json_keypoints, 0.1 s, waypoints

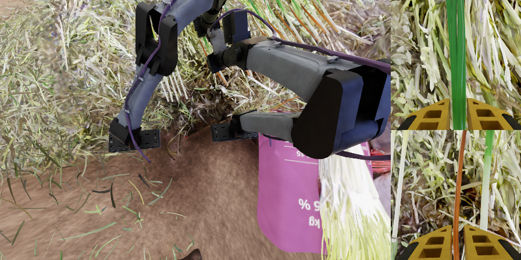R 292 -137 185, 54 23 -81, 39 -92 0, 7. L 462 -122 166, 43 1 -90, 21 -97 8, 12. Camera -83 -2 655, 19 -7 -98, -10 -99 5
{"right": {"points": [227.2, -164.5, 282.7, 286.6, -124.8, 185.3, 296.9, -149.4, 185.3]}, "left": {"points": [410.9, -123.4, 274.4, 465.7, -137.1, 167.3, 459.1, -106.3, 164.7]}}

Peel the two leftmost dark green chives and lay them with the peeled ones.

{"right": {"points": [183.8, -175.6, 283.2, 241.1, -139.3, 183.6, 249.1, -159.3, 183.2]}, "left": {"points": [412.3, -124.0, 269.0, 465.4, -138.8, 161.5, 459.7, -111.8, 158.6]}}
